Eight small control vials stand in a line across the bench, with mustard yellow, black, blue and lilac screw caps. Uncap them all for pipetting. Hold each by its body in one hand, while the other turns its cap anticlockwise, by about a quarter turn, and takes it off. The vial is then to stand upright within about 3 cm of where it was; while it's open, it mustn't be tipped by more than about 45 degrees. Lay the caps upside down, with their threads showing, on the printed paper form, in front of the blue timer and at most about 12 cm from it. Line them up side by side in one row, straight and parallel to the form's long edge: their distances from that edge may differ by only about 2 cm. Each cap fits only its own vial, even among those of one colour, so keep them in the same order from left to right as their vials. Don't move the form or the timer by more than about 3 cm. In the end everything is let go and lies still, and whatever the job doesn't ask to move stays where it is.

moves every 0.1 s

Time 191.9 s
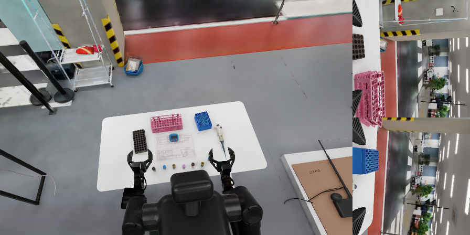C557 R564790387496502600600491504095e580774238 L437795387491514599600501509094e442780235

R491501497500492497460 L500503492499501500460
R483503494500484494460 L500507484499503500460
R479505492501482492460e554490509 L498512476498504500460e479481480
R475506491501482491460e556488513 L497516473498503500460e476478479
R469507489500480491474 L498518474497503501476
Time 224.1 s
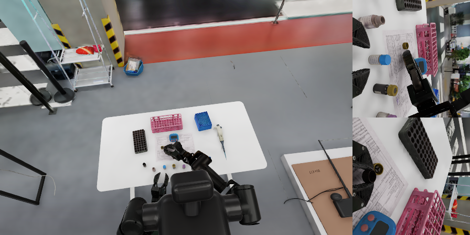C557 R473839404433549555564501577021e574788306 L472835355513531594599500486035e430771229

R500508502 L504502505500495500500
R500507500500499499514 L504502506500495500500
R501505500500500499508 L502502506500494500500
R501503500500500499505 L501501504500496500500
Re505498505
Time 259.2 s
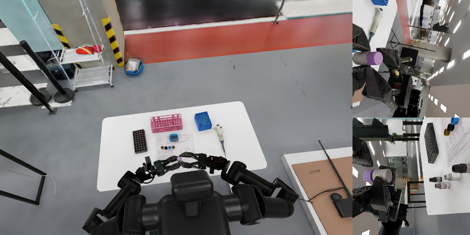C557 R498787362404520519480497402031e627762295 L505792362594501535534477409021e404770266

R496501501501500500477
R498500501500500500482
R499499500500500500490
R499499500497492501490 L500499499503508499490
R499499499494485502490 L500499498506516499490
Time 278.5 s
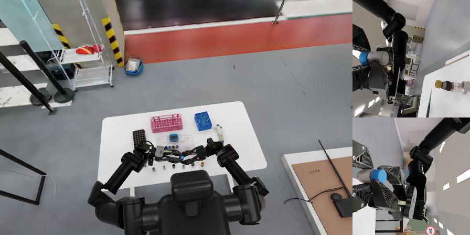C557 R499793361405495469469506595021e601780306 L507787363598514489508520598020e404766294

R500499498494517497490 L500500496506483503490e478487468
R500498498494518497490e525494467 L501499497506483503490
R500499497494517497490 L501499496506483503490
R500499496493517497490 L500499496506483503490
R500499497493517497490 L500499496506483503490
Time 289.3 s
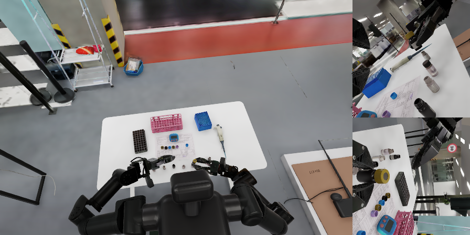C557 R520814366406515530531508595022e618773275 L492800372582534547444566550033e392755275

R481482496501487504490 L500497500546519525500
R481482496501487504490 L501499498545519525500
R480481496501486504490 L501501497545518526500
R480480497501486505490 L504495494523518511500e503505502
R481480497501486505490 L506490491501518497500e506510510
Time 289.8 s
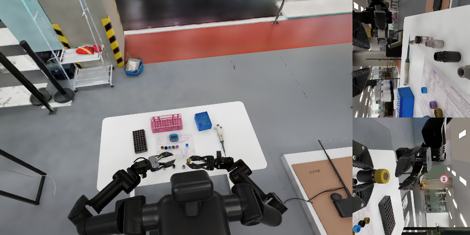C557 R510805363400508505506508600022e614776287 L494799369587532538459503591033e391754275

R482482497501487505490 L503480499495515493500
R483481497501487505490 L504477498496516493500
R485483497501486504490 L507478496495517493500
R486484498501486504490 L506480496495516493500
R488486499501487504490 L505482497495516493500
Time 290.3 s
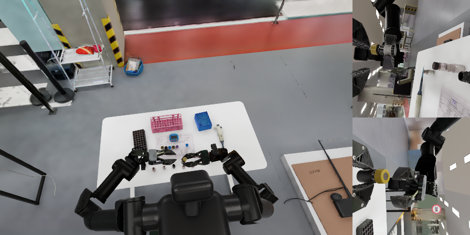C557 R503796360402500480480506598022e607779299 L497788365597522506491516598033e396759285

R490488499500486505490 L504485498495517493500
R492490500500486505490 L504487500495517493500
R492491501501487504490 L503489500495516494500
R495494501501493502490 L501495502497509497500
R498497502 L500499504
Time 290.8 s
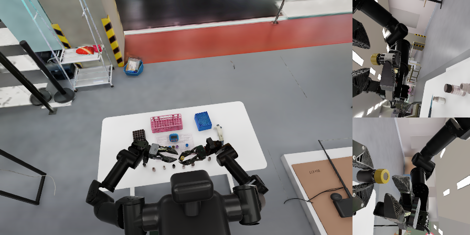C557 R500792359408495462462503592022e599780310 L499783363597512480517523596033e403764297

L499501502
hold
hold
L499499502
hold
hold
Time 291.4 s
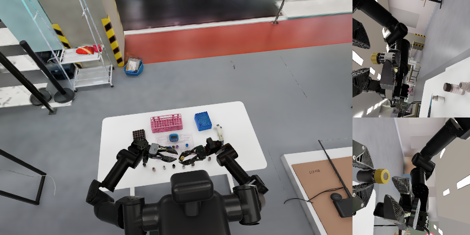C557 R500792360408495462462503592022e599780310 L499783364597512480516523596033e403764298

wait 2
L508502498
L516504496
L519505494
L515505494
L512504496
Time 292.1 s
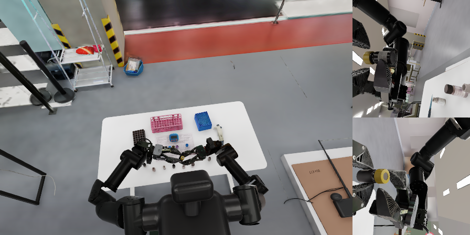C557 R500792360408495462462503592022e599780310 L505785362597512481516522596033e405766298

L510504497
L507503497500500500476
L504502498499500500476
L502501499499500500481
L501501499500500500488
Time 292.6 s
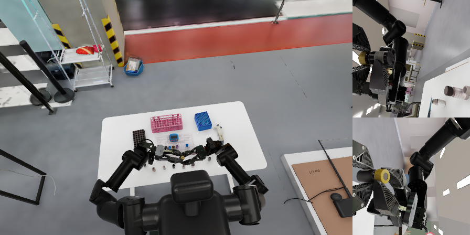C557 R500793360408495462462503592022e600780309 L507786362597512480516523596022e405766297

R499499501497507499490 L501501500503492501488
R499500502494515498490 L501501501505484502488
R499499498494517498490 L501500497506483503490e478487468
R499498497494517497490 L501499496506483503490e479485470
R500498497494517497490 L501498496506483503490
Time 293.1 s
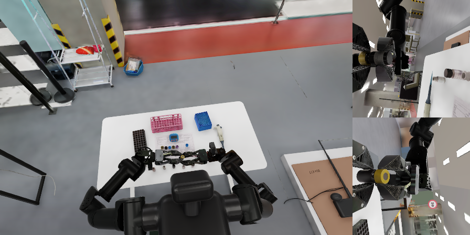C557 R499793362401497489489514598022e608779297 L507786364598518510487513598022e398762285

R500498496494517497490 L501499496506483503490
R500498496494517497490 L501499497506483503490
R500498496494517497490 L501499497506483503490
R499499496493517498490 L501498497506483503490
R499499496493517498490 L501496498506483503490
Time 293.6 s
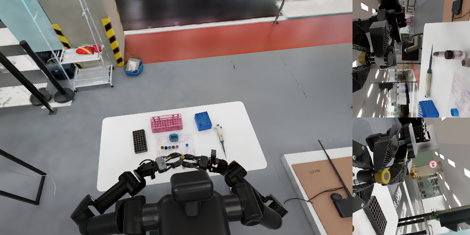C557 R500793363403503523523525594022e614776281 L508786364588520543456501590022e393756274

R499498496496509498490 L502495498504490502490
R499498495 L503493498
R499497498 L502493500
R499498498 L502493501
R500499499 L501493502
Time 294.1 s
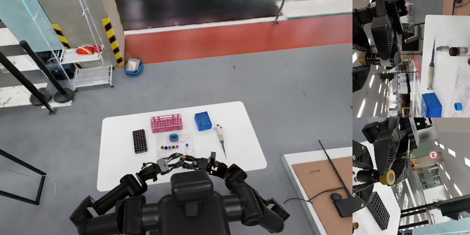C557 R499793362404505527527526592022e615775277 L509783364585520548451498587022e392755272

R500500499 L500494502
L500496501
hold
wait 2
R512510503501504498490 L489496511
R523519505501508495490 L480492522
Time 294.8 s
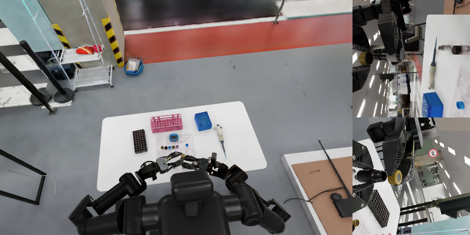C557 R502795362405506530531525592022e616774275 L507781366585520548451499587022e392755273

R520518504500507495490 L482493520
R519517504500506496490 L493497509485496491490
R524520506501508495490 L500500501468493481490
R524522505501508494490 L500500501470493483490
R523521505501508495490 L499500501470493483490
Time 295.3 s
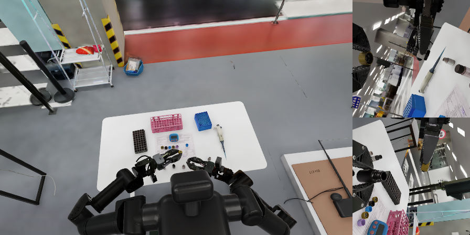C557 R513804365411514543545520587022e619770269 L504780370585520548448542575022e392755275

R526524506501509494490 L499500501465492480490
R523523505500508495490 L499500502471493484490
R522522505500507495490 L499501502471492484490
R524524507501509495490 L499500501465491480490
R522523506501508495490 L499501500470493483490
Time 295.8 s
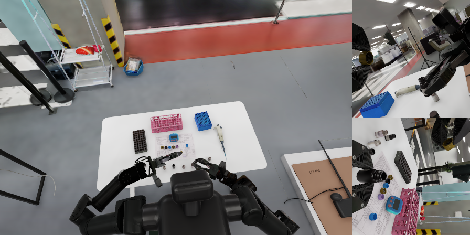C557 R525815368419521555558514580022e618769263 L504779370585520548464589527022e393757275

R520525505500508495490 L499502501470493483490
R522527507501509494490 L500502501465492480490
R519525505500508495490 L500502501470493483490
R517526504500509495490 L500503500466492481490
R518529505501510494490 L500503499457490476490e509512487
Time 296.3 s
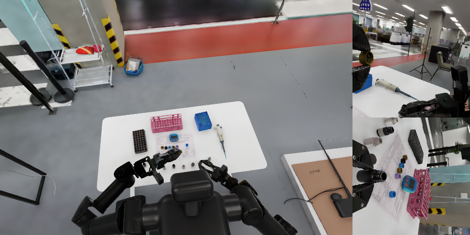C557 R535828371431527567571506571022e615770260 L504779370586520548498594465022e395760273

R511522501500507496490 L501503498472493485490e508511489
R506516501500506497490 L502513507487496494490
R504515502501506496490 L502525517489496497490
R504517500500506496490 L502530520489495497490
R502512501500504498490 L502528520490496497490
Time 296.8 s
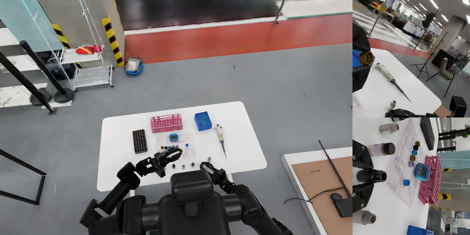C557 R538836371440531574578500563022e611772257 L504788376584523549513580441022e401767273

R500509500 L502530520489496497490
R500508501 L501532522489495498490
R500505501 L502521514493497498490
R500503501500500500515 L502521515493497498490
R499502500500500500515 L502526519490496498490
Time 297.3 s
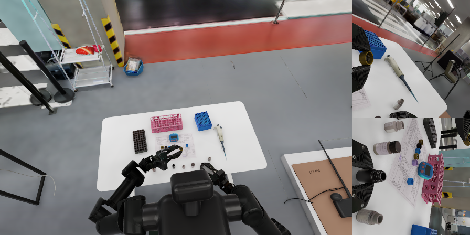C557 R538839371441531574578500562026e609773257 L505801385582528551520569430022e408774278

R499502500500500500512 L502531521489496497490
R499501500500500500505 L502530521488495497490
R500500500 L502532521487495497490
L503524517490496497490
R505497494 L501526517488495497490
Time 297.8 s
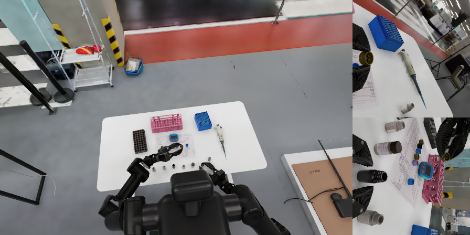C557 R538839371441531574578500562034e610773257 L506815395579534551529552420022e417779285

R510495488 L502530518486494497490
R509497490 L503521513490496498490
R503495487500502500500 L503518510490496497490
R498491481500503500500 L503522513486495496490
R490494480500504500500 L504523513483494496490
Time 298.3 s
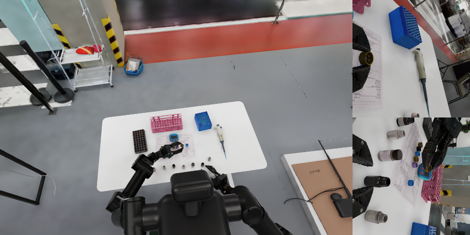C557 R540836364443531576580499560034e611769251 L507826402577541549539531413022e424782291

R485496487500505501500e485500481 L504519512484494496490
R482497491499506501500e481503484 L504515509484493496490
R485498493499506500500 L503514508484493496490
R486498495500506500500 L504511507486495496490
R487500496500506501500 L503510506488495497490
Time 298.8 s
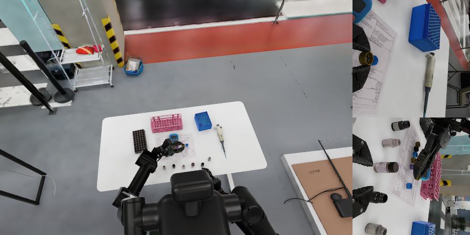C557 R533835360452531582586499551034e603770245 L508834405575549544549503413022e431783297

R489500497500506501500 L502508505494497499490
R491500498500506500500 L503507504
R492501498499506500500 L502508503
R492500499499506501500 L503508502
R493500499500506500500 L503507502
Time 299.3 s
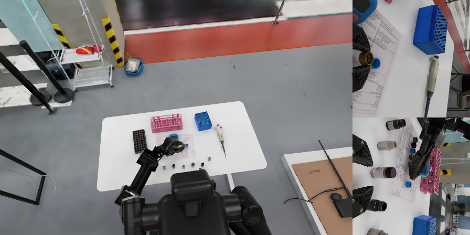C557 R529834360461531587591500541034e596772242 L509837407575550544551500414022e434784299

R493500499500506500500 L504507501
R493502500499505500500e496504503 L504507501
R494502500499505500500e499504505 L504507501
R494501502500505500500 L503505501500500500514
R494503502500506500500 L502503500500500500507
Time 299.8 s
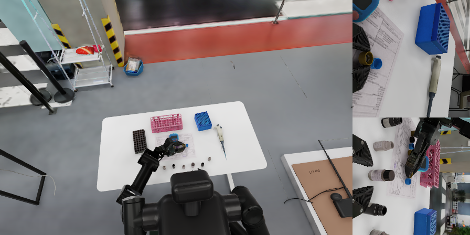C557 R526835361470531590595500532034e593773242 L510840408575550544551500414026e435784300

R496502502500504500500 L501502500500500500505
R498501500e504502505 Le497498502
Re508501505 Le497498502
hold
hold
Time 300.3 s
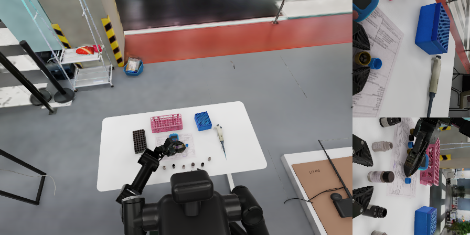C557 R525835361472531591595500530034e592775243 L510840408575550544551500414029e434783301

hold
hold
R498505511 L500488499
R494510522 L498476499
R494507522 L494467493505502501505
R495505515e505509519 L490467487510504502505
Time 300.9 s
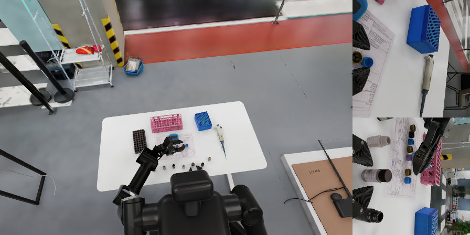C557 R524838367472531591596500529034e590778247 L509831406575549545549505413030e430782298

R496504511e508507519 L488470483511505503500
R496503508 L489472479511506502500
R497502505 L488473476511506502500
R498502504 L487477473510505503500
R498501503e506502508 L492484482507503502500
